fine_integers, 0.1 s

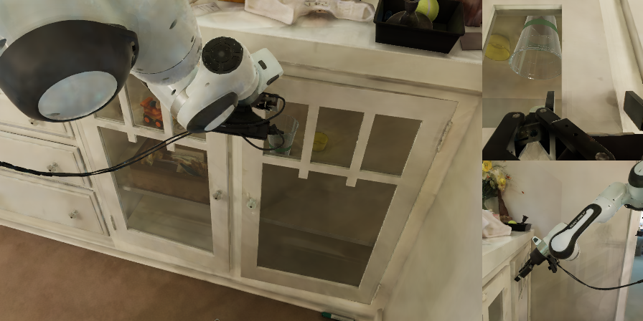R 790 86 -190, 57 32 -76, -50 86 -2, 73. Camera 188 -477 404, 51 52 -69, 71 -70 0
78987,8614,-18973,-6432,23591,2175,7349

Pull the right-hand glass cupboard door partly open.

79081,8676,-19286,-6245,23994,2247,7423
